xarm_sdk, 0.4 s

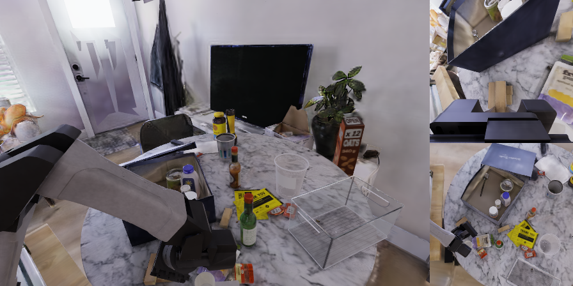R 273 -116 54, 20 64 -74, 57 -69 -45, 23. Camera 131 -427 554, 67 58 -45, 63 -78 -6
arm.set_servo_cartesian([273.4, -115.8, 54.4, -148.8, -30.2, 22.6])
arm.set_gripper_position(262)

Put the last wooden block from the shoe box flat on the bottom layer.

arm.set_servo_cartesian([268.9, -108.7, 41.7, -148.3, -30.3, 22.3])
arm.set_gripper_position(0)
